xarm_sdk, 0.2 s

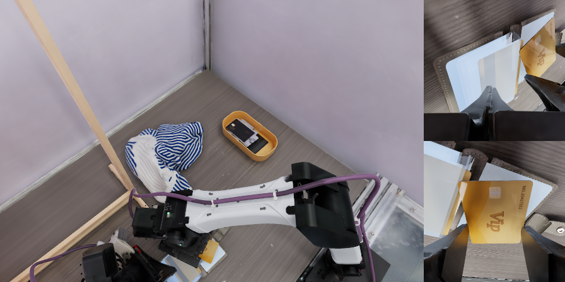R 268 -82 34, 3 -5 -100, 36 -93 6, 53. L 287 9 31, 7 -67 -74, -7 -74 66, 0. Camera 148 6 759, 38 -39 -84, -71 -70 0
right.set_servo_cartesian([267.5, -82.0, 33.8, 176.8, -0.7, 21.4])
right.set_gripper_position(515)
left.set_servo_cartesian([287.4, 9.1, 31.0, 138.1, -5.7, 0.0])
left.set_gripper_position(0)

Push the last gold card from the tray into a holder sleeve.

right.set_servo_cartesian([270.4, -77.2, 34.0, 176.9, -0.6, 21.0])
right.set_gripper_position(461)
left.set_servo_cartesian([284.5, 12.2, 25.1, 140.1, -5.2, 0.3])
left.set_gripper_position(4)
